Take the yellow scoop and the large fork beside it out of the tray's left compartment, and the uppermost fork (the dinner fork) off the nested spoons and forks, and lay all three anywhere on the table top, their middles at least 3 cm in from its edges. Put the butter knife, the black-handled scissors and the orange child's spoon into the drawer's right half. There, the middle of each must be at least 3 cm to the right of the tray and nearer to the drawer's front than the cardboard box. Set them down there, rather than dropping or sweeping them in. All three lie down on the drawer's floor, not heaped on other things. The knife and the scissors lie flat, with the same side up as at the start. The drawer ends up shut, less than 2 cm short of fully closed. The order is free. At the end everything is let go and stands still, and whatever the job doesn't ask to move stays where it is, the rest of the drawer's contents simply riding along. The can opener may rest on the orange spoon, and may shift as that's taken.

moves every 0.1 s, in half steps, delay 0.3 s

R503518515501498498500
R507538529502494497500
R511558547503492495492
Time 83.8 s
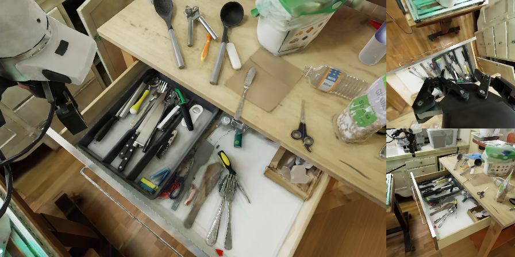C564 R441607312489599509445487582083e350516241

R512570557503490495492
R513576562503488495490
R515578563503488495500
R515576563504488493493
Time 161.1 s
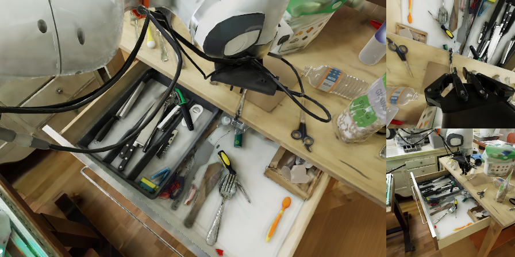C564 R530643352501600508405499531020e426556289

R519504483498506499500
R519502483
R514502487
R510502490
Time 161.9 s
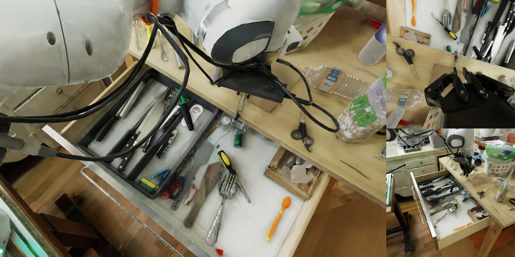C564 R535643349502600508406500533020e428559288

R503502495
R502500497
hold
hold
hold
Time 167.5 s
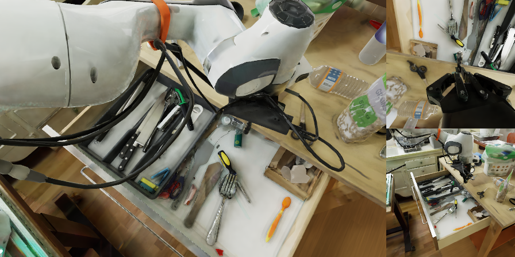C564 R540649334506600507409502541010e429557284

R496482409500504500490
R496482409500504500490
R498482409500504500490
R498482409500504500490
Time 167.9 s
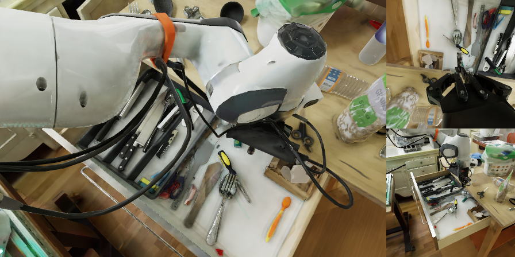C564 R543650318507600506411503546010e428553278

R498482412500504500490
R498484412500504500490
R500484413501504498490
R499490415501504498491
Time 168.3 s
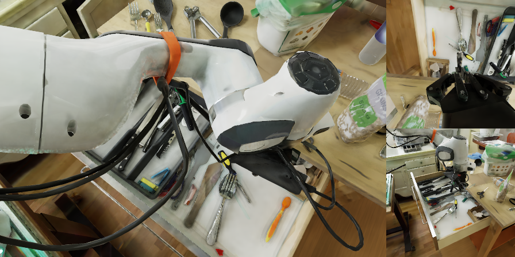C564 R545650303508600505414504550010e428550273

R499494415499504497491
R500502418499506497490
R501510420499508497491
R500526429
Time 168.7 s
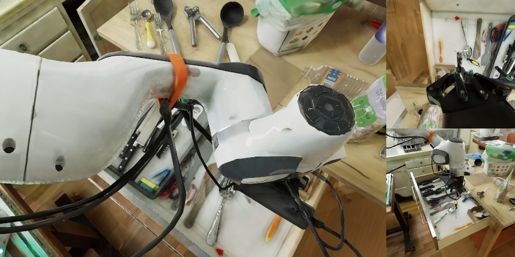C564 R547651289509599504416506555010e428549269

R500538438
R499558456
R503574470
R504586489502494501490
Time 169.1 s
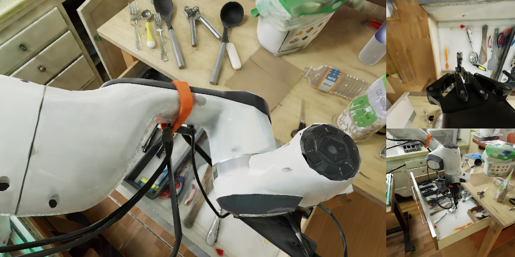C564 R548654276511599502420508559010e429549265

R505590498502494501491
R507590504502494501491
R510588506
R514586503
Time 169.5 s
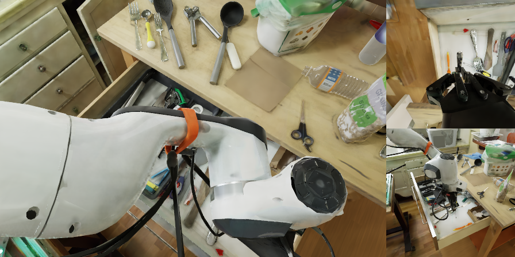C564 R548663270511599502420508560010e431552263

R520586502
R529586498
R535586494
R534560496
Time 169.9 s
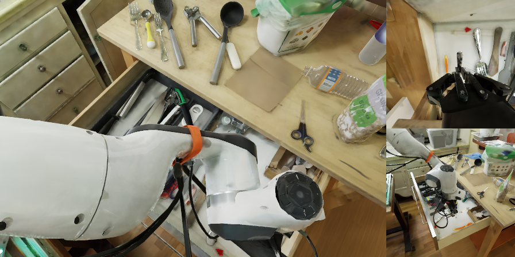C564 R546678270510599502420507560010e434559264

R533556498
R531548501
R528536504
R525536505
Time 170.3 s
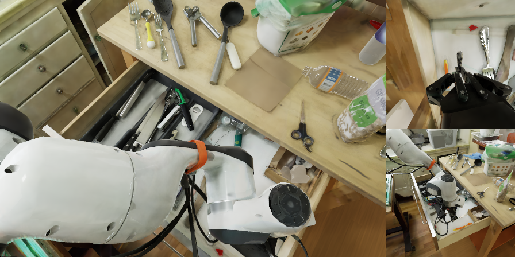C564 R547692269510600501420507559010e438568263

R524532506
R522530505
R522526505
R520518504
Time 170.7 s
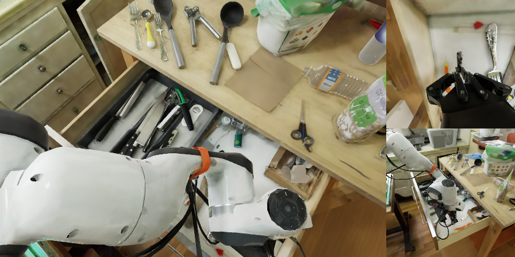C564 R548698268510599501420507559010e440573263

R520516504
R518514505
R518512505
R518514505
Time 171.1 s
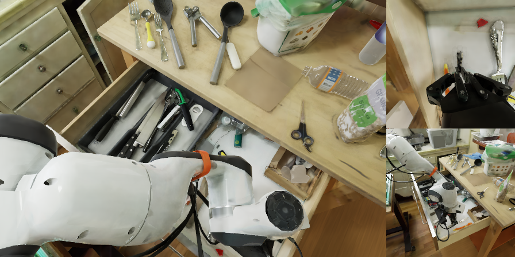C564 R549703268510599501420507559010e441577263

R518514505
R518510505
R518506505
R518502505
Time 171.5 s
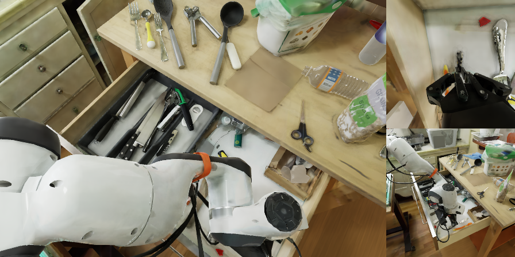C564 R549705268510599501420507559010e441579263

R518498505
R513498505
R508500507
R501500507
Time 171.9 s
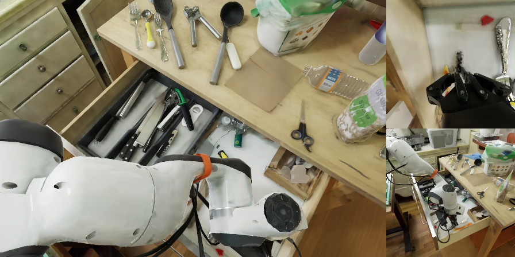C564 R549706268510599501420508559010e442580263

R497500505
R495498504
R495498502
R496498500
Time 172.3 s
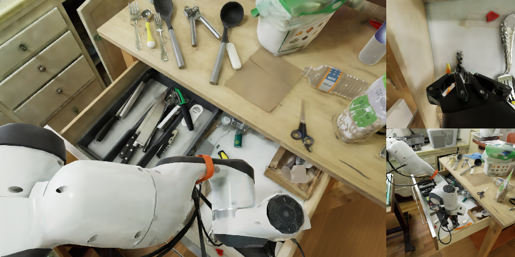C564 R552706268511599503419508558010e442582263

hold
hold
hold
R498498499500500500514
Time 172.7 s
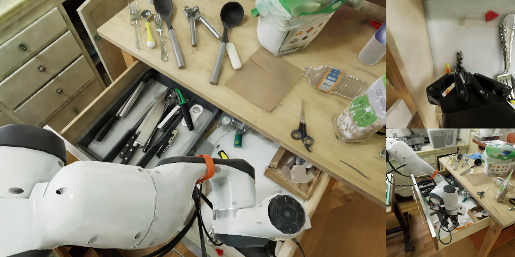C564 R551706269511599503419507558010e442582262

R498498499500500500509
R498498499500500500509
hold
hold
hold
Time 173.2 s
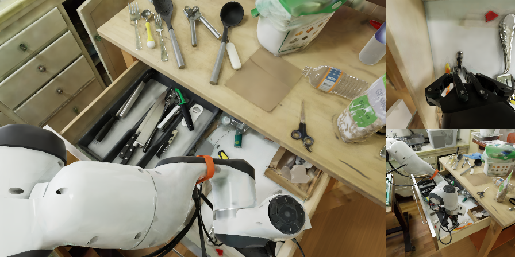C564 R551706269511599503419507558018e442582262

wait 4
R497474501
R496450500
R496426503
R491408504
R490402513503500502500
R490404522504500500500
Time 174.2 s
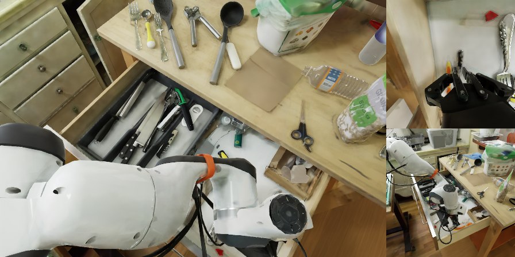C564 R552703269512599503419508558019e442581262

R493410533510500499507
R497416539513500498507
R501420544513500498510
R503422545514498496500
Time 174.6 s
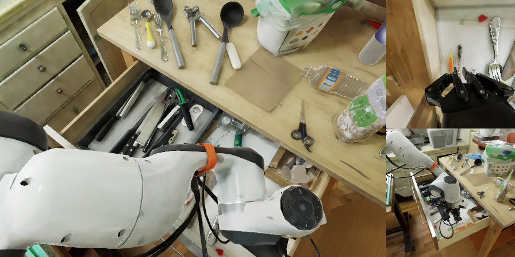C564 R554691270513599504419508558019e440573262

R506424547514498496508
R506424547514498496500
R508426548514500496507
R511426547514500496500
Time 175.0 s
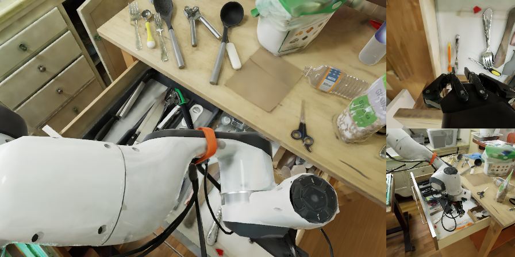C564 R557677278516598511418507557031e438566262

R515430552515500494508
R520432555516498495500
R524438559516498495508
R530442565516498495505
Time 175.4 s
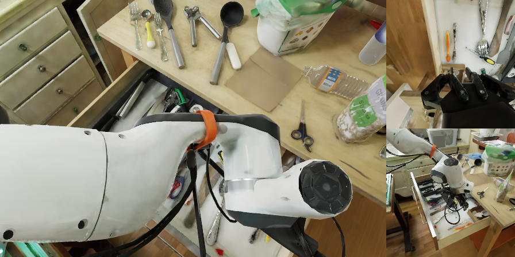C564 R559665286519596518418505557039e436562262

R535450570517500494511
R539456574518500492508
R544466577521500491514
R546476578522498489508
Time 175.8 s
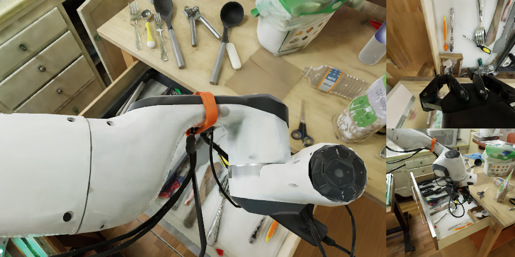C564 R562655295522594526418503557048e435560263

R541492557516500493507
R543504551514500492507
R545508548514500492508
R545508548514500492508
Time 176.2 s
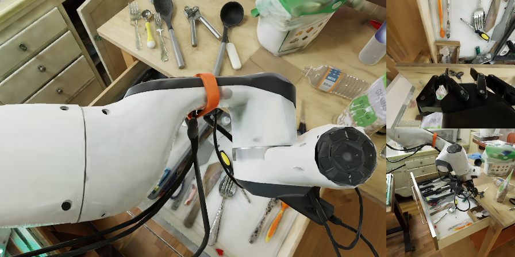C564 R566647306525590535417501556064e435561264

R543508542511502492500
R540510536509502491505
R536510534508502493505
R534510530508502493500
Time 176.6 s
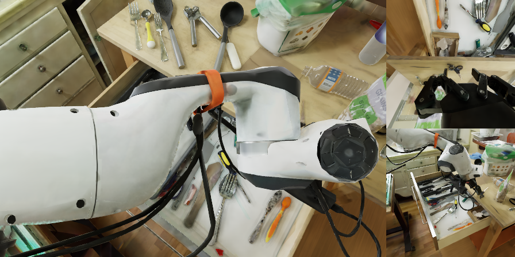C564 R568646312526588540416500555072e437564265

R532510529507502492500
R531510526506502494500
R531510526506502494500
R529510525506502494500
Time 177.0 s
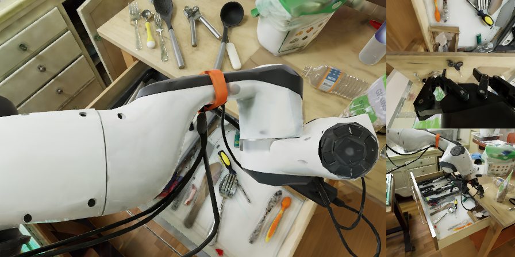C564 R571646317528585544416499555077e438568266

R525512521505502496500
R521514516
R519514511
R517512510
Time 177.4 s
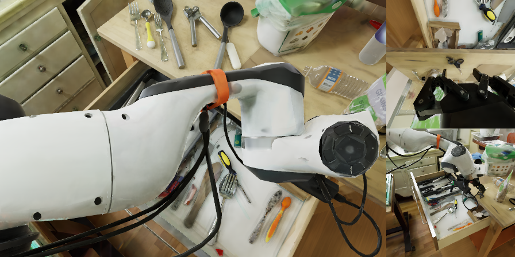C564 R572645319529584546416499555077e439570266

R516512509
R515512510
R513512510
R510508506
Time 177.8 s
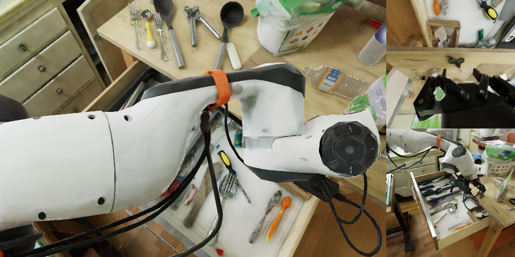C564 R573645320529584546416499555077e439571267

R509504500
R505500496
R503496495
R498496495
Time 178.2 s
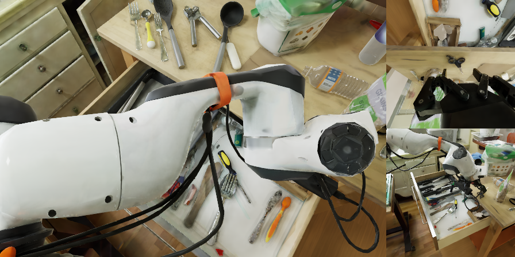C564 R575647321530583547416499555077e440574268

R497498496
R497500498
R497500498
R496500500
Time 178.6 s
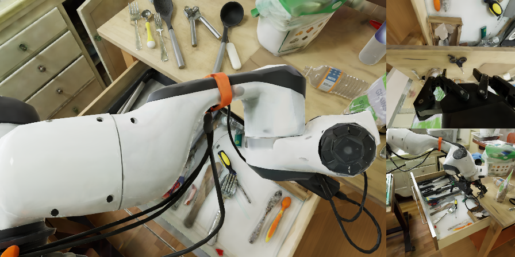C564 R576647321531583547417499555077e440575268

R496500500
R496500500
R497498498
R497498498
R497500498
R497498498
R497498498
R496498500
R496498500
R501516510
R505532519
R506534522
R511544522
R517544519
R521538512
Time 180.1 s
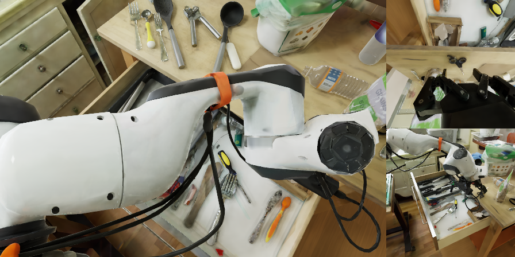C564 R575648322530583547416500555077e440576269

R521536507
R521532503
R520526502
R520522502
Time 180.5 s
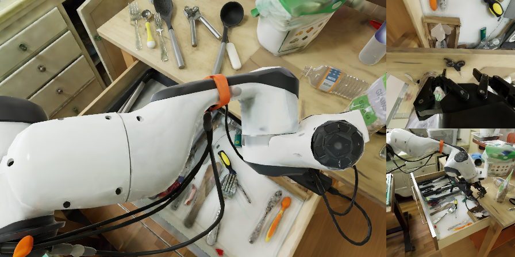C564 R574653324529584547416499554077e441579270

R519520503
R519520503
R519520503
R517522503
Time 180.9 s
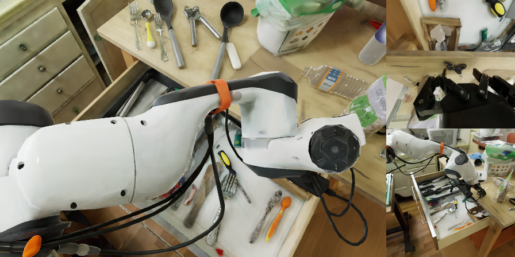C564 R575656324529584547416498555077e441581270

R517522503
R518520501
R518516501
R520512502500502496460
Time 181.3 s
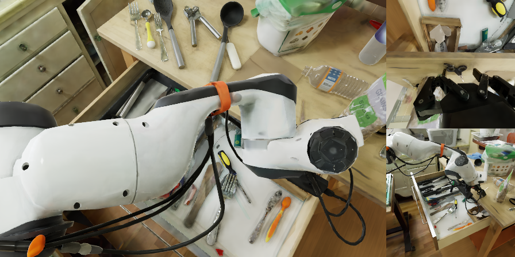C564 R575658324528584547416498555077e441583271

R518512501500502496460
R517512503500502496460
R514516503500500496460
R515516502500500496460
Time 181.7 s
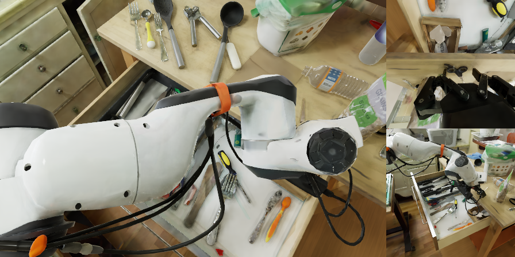C564 R575658324529584547416498555075e441583271

R512516500499500497460
R510516499499500497460
R508518498
R506518497
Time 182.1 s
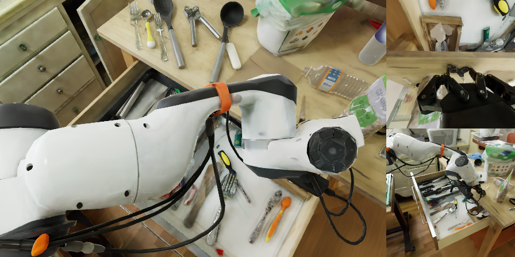C564 R576658325530583547416499555059e441584271

R506518497
R505518496
R505516496
R505516496
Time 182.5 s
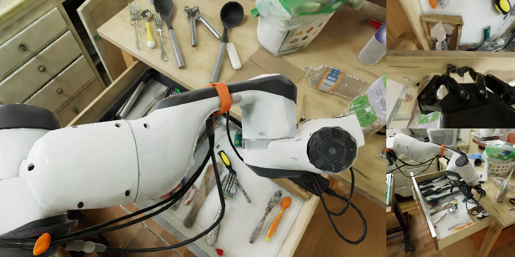C564 R576658325530583547416499555058e441585271

R505516496
R505516496
R505516496
R505516496
R505516496
R505516496
R505516496498500499514
R505516496498500499514
R505516496498500499514
R506512497499500497508
R508506493
R507504492
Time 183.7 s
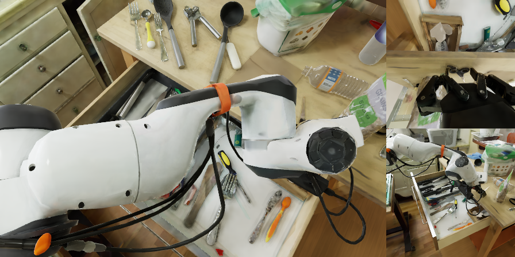C564 R576659325530583547416499555068e441585271

R507504492
R507504492
R507504492
R507504492
R507504492
R506498497
R506490501502500497500
R510492506505500496500
R513492510506500494500
R513496510506500494500
R513500510506500494500
R510506508505500496500
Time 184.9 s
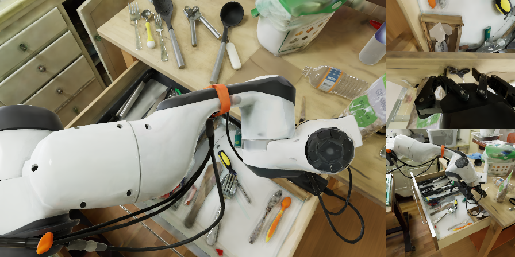C564 R576659326530583547416499555072e442586272

R508510507505500496500
R506510506
R506510506
R504510505
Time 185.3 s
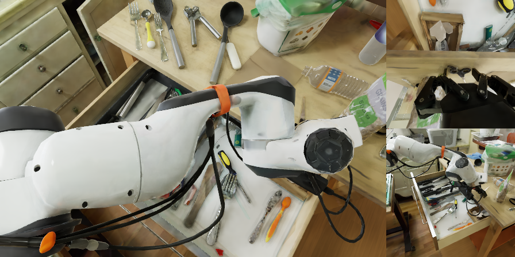C564 R577659326531582548417500555072e442587272

R503510506
R502510505
R502510505
R502510505
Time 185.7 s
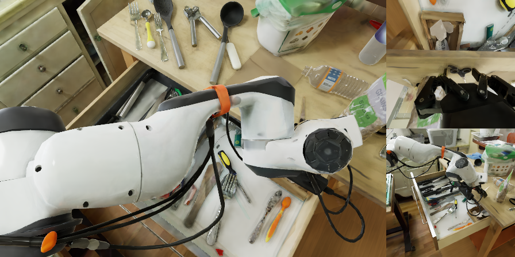C564 R578659326532582548417500555072e442588272

R502510505
R503504506
R502496508
R504492514505496498500
R504490518506496497500
R504492521506494497500
R504496521506494497500
R505500516505494498500
R504504514504496497500
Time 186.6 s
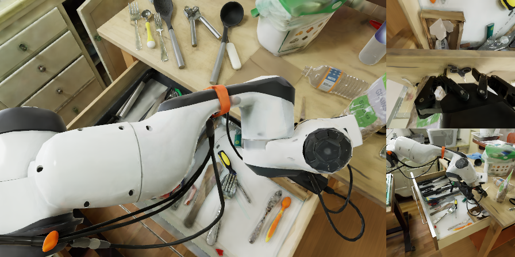C564 R578659327532582548417500555072e442589272

R502508508e501524503
R501512507
R500512504
R500512504
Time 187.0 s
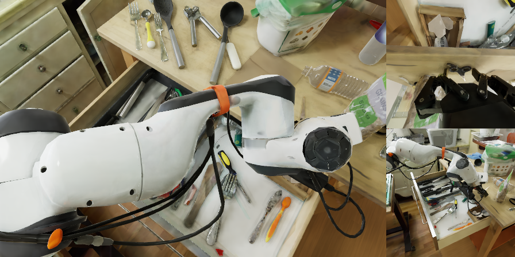C564 R578659329532581549416500554072e442591273

R500512504
R498512503
R498512503
R498512503
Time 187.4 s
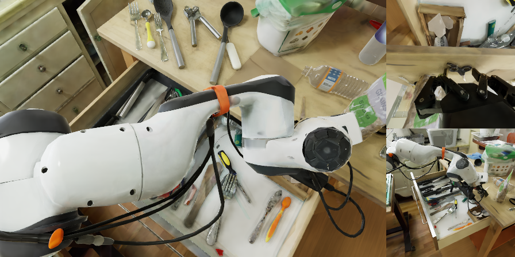C564 R579659329532581550416500554072e442592273

R498512503
R498512503
R498512503503496499460
R498512503503496499460
R498514503503496499460
R494512499500496500460e500500496
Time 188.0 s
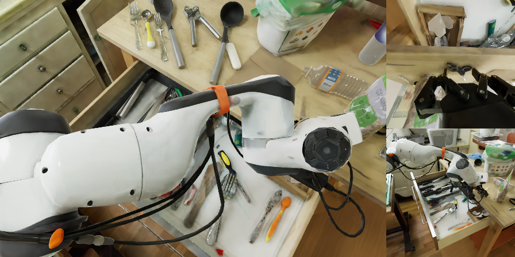C564 R579659329532580550416500554071e442592273

R495512497502496501460
R494512499502496501460
R495512497
R494512499
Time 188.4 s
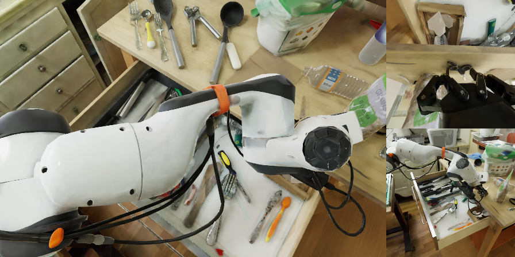C564 R579658330533580550416500554061e442592274

R494512499
R495512497
R495512497
R494512499
R494512499
R495512497
R495512497
R495512497
R494512499
R494512499
R495500497
R493488496500498500490
R491476495e498452487
R490464492
R483446486499500502490
R479428477
R474414472499502502490
R470408467
R471426475
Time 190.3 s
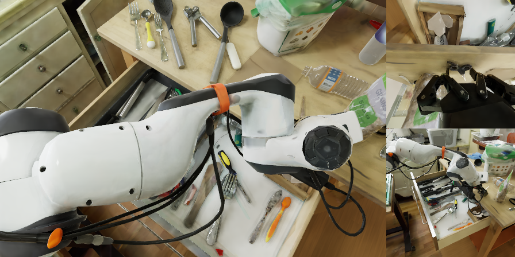C564 R579658330533580550416500554061e442591273

R472446484
R475464491
R479474497
R483476497
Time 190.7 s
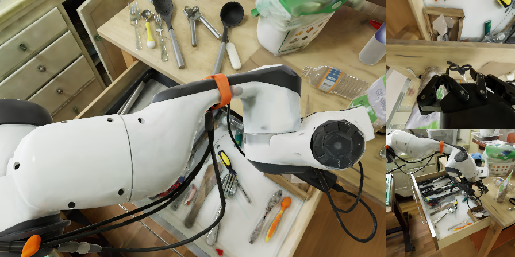C564 R578650326533581549416501555061e441581271

R486472497
R485474498
R481484501
R481500505
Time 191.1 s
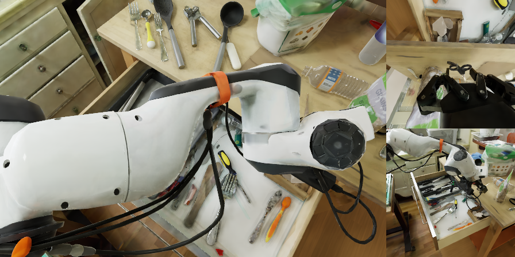C564 R577648325533581548417501555061e440578270

R484514507
R489520508
R497516505
R503508502
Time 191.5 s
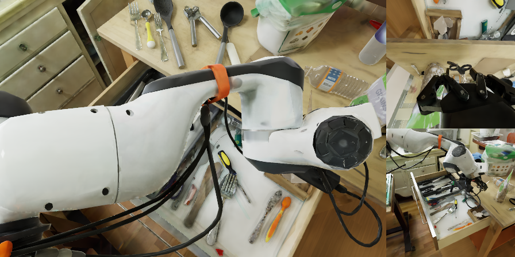C564 R576643324534580549417501556061e439573269

R507500499
R507498499
R507498499
R506498501
